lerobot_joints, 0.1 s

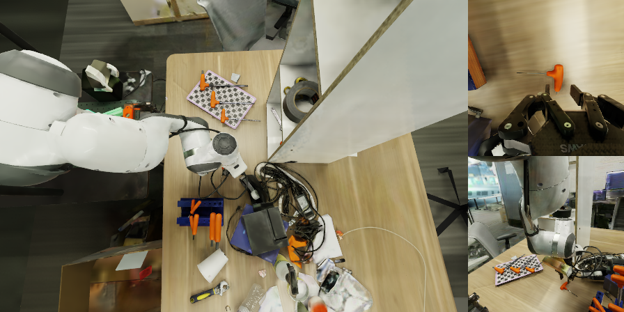R joints -38 45 23 -116 -37 155 21, 555 -121 43, 0 0 -100, 15 99 0, 40. Camera 578 -281 947, 0 21 -98, 100 -2 0
{"j1.pos": -38.2, "j2.pos": 45.5, "j3.pos": 22.5, "j4.pos": -116.4, "j5.pos": -37.3, "j6.pos": 155.0, "j7.pos": 21.1, "grip.pos": 50}

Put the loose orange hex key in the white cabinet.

{"j1.pos": -37.6, "j2.pos": 46.2, "j3.pos": 21.9, "j4.pos": -116.2, "j5.pos": -37.6, "j6.pos": 155.7, "j7.pos": 21.4, "grip.pos": 49}
